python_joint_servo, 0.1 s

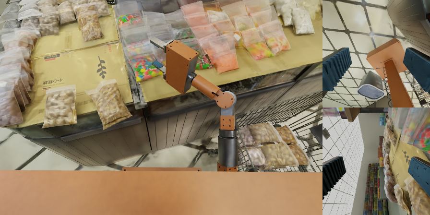R joints 113 -106 -96 -101 42 53 46, 518 24 213, 70 71 0, 1 -1 -100, 88. L joints -2 -26 -14 -129 77 -103 106, 97 576 120, -3 -5 -100, 86 -52 0, 73. Torso joints 100. Base. Camera 63 0 575, 53 0 -85, 1 -100 0
right.servo_j([1.981, -1.848, -1.676, -1.763, 0.738, 0.921, 0.810])
right.gripper.move(0.088)
left.servo_j([-0.028, -0.452, -0.246, -2.259, 1.350, -1.802, 1.851])
left.gripper.move(0.073)
torso.move(0.100)
base.move(0.000, 0.000, 0.000)

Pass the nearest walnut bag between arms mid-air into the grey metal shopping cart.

left.gripper.move(0.072)
base.move(0.000, -0.002, 0.021)
